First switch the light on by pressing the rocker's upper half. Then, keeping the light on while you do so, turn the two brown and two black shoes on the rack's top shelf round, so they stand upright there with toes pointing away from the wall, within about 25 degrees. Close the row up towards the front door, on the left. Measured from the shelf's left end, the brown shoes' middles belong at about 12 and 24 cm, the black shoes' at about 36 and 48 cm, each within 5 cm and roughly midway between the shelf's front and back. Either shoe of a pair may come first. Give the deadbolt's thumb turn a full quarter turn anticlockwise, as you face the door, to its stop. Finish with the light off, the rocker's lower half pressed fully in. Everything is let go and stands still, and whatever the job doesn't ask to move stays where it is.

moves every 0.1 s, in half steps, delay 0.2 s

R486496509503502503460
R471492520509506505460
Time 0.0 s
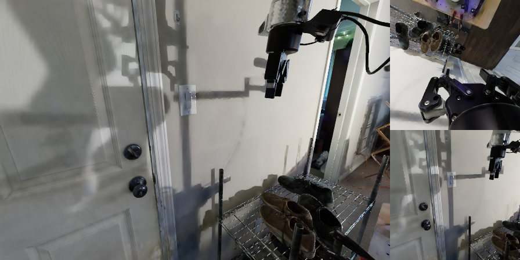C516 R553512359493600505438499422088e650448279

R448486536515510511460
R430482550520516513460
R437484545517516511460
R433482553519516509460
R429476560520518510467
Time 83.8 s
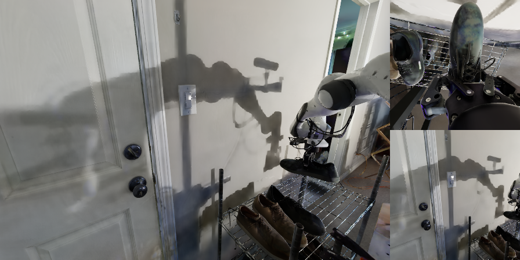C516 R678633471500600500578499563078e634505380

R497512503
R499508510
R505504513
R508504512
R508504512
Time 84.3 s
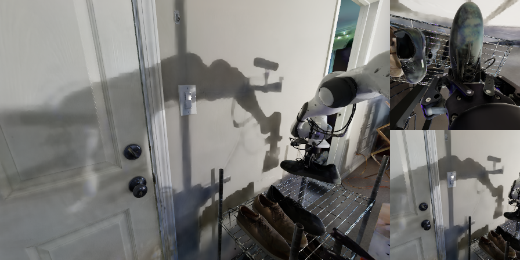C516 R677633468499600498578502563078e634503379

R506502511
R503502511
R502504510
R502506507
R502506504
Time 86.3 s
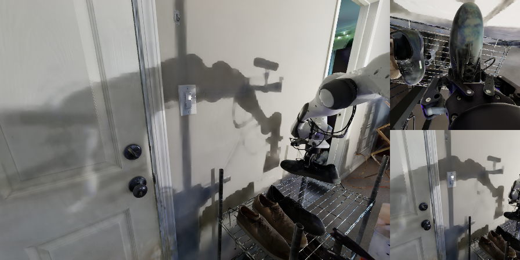C516 R679634470500600500578501563078e635504380

R494498500500374503490
R494496500502358504490
R494492503502350507490
R493486502502348507490
R490484502502348507490
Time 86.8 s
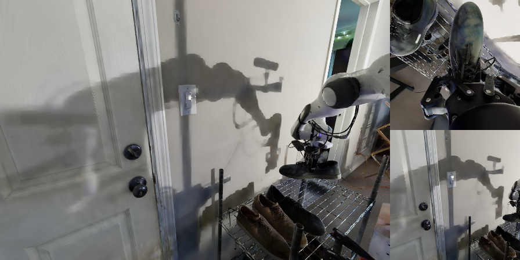C516 R679636469502600498522502597078e638504379

R489482503502348507490
R487484502502346507490
R485484502502346507490
R485486502503346506490
R485486502502362504490
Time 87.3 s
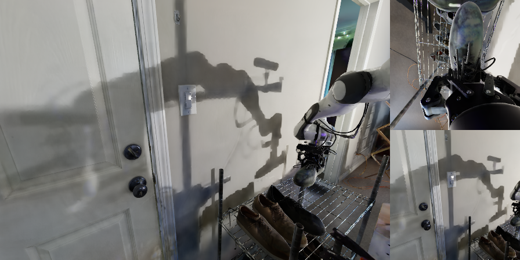C516 R680636469502600498432503573078e647503378

R485486502502378504490
R472488486502410504490
R459488474502438504490
R440490450502450504490
R424490429500454506490
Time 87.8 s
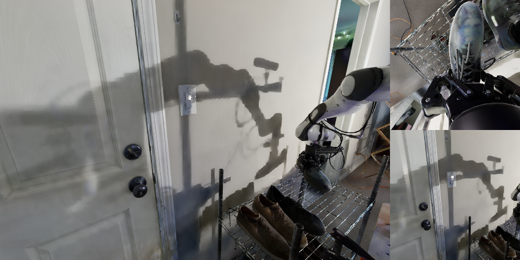C516 R680636469502600499400503506078e652502377

R427486426500460506490
R425480416500460506490
R426478411500458503490
R431478415500462503490
R426480409500460503490
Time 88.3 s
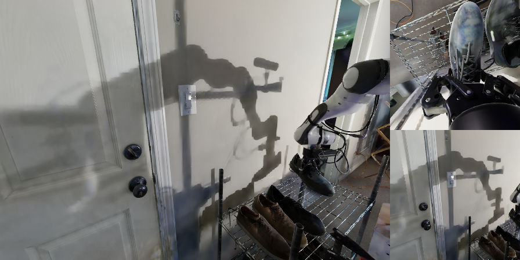C516 R671638462502600500402502482078e651497375

R423480406500458503490
R428482413500460503490
R437506421500464503490
R446528432500468503490
R458530448500476503490
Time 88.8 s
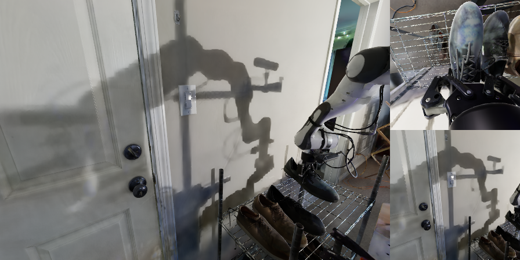C516 R660639450502600499407501462078e650490372

R469550463500482503490e488518510
R478568480503488503490
R484562491503490503490
R488576495503492503490
R490578502501494501490
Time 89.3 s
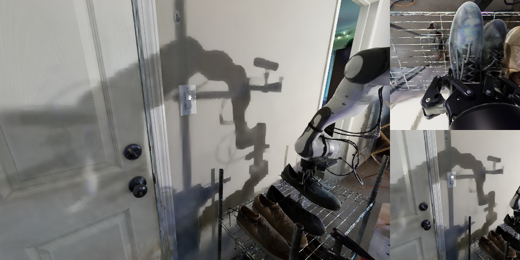C516 R656647442501600499411500453078e649491373

R493566507501494501490
R492562509503494500490
R491556510504494501490
R489548509504494501490
R490536508503494503490
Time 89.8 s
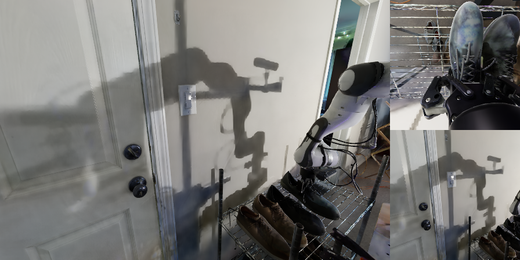C516 R655659441501600498412500453078e649501377

R492530506
R492526506
R492524506
R490524505
R492520503
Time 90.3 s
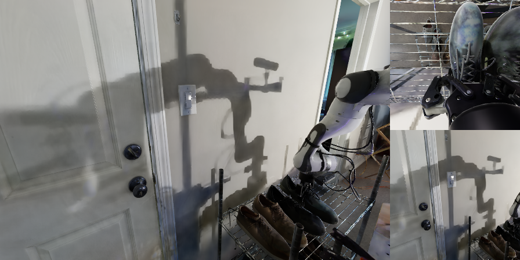C516 R655665442501600499412500453078e649506378

R492520503
R492522503
R492518503
R492516503
R493516502
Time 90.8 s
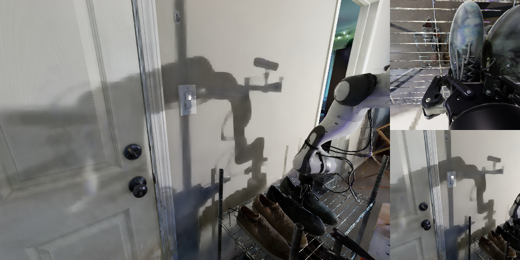C516 R655668442501600499412500453078e649509379

R493514502
R494512500
R497510500
R499508499
R500504497500502500514
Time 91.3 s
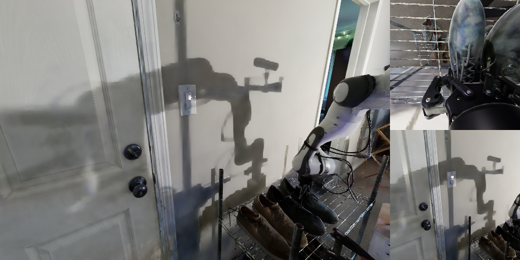C516 R654669442500600500413500451078e649510379

R501502496499502499510
R501502496499502499510
R501502496499502499508
hold
R494496500
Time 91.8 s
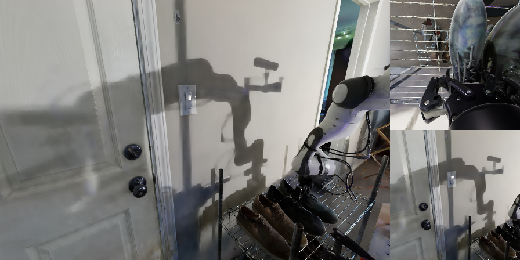C516 R655670442500600500413500451087e648511379

R493494502
R496494502
R497494500
R499496499
R500496497
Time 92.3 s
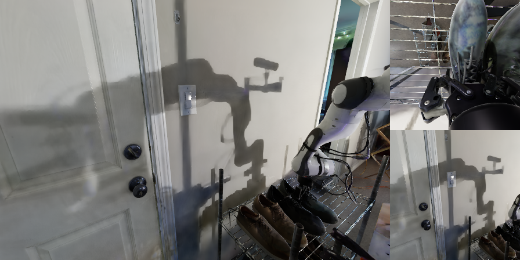C516 R654670442500600500413500450087e648511380

R500496497
R500496497
R500496497
R500496497
R500482494
R500468492
R499442489
R498418482
R496392469
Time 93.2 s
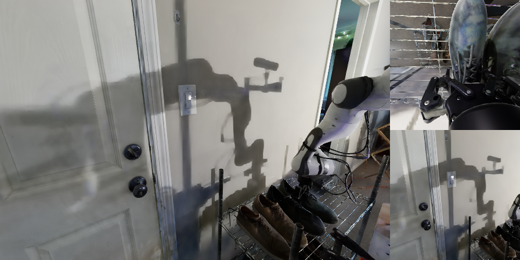C516 R654669443501600501413501451087e648510379

R495372461
R494360454
R492354449
R468376443497498503500
R442402439497496503500
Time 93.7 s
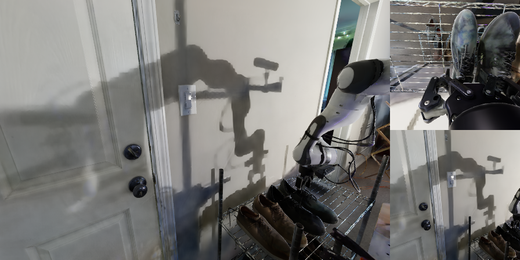C516 R655652443502600501413502451087e647496376

R421424436497494503500
R429450444497494503500
R428452451499494501500
R428450454
R423444454500494500500
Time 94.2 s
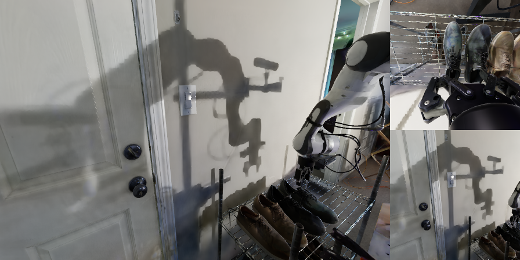C516 R645637436501600500414501449087e642481368

R436448461
R434444459501494501500
R431442457501494501500
R426440454501492501500
R437448459501494501500
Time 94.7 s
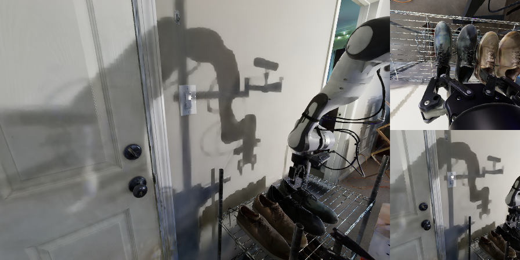C516 R633631431501600500415500447087e636474364

R434446459501494501500
R431444457501494501500
R426442454501492501500
R437448459501494501500
R436446458501494501500
